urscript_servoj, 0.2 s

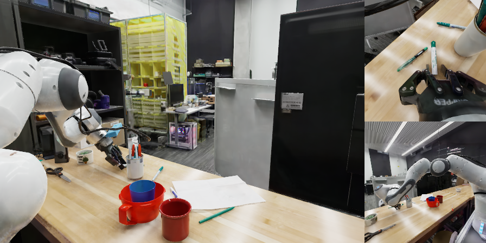R joints 41 56 -1 -69 -41 119 -62, 656 400 16, 40 -41 -82, -80 -59 -9, 40. Camera -38 -386 442, 82 53 -21, 54 -84 -1
servoj([0.7178, 0.9727, -0.0157, -1.1984, -0.7146, 2.0848, -1.0846])
rq_move(133)

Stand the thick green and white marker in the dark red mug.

rq_move(255)
